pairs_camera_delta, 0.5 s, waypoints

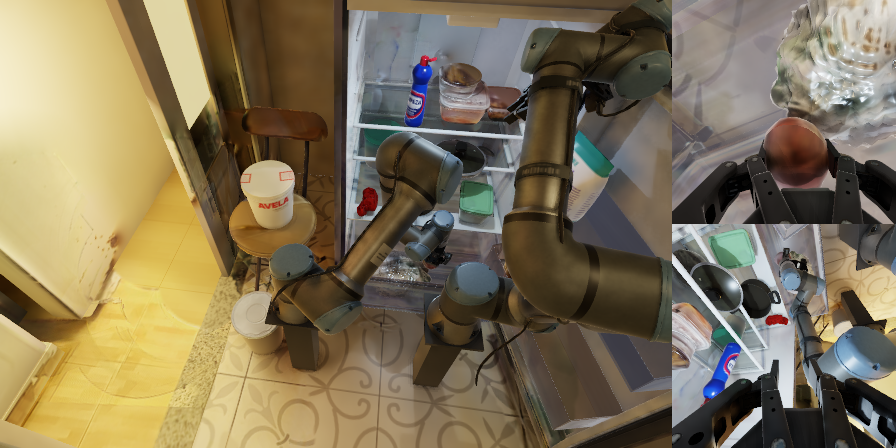R 420 -264 908, -44 34 83, -42 74 -53, 36. L 384 148 1539, 7 53 85, -87 -39 32, 61. Camera 1384, 0 -64 -77

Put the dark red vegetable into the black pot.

R: position x=+0 y=+0 z=+0 | L: position x=-1 y=-11 z=-16 rotation rx=+1.2 ry=+0.7 rz=-0.5 grip=-40
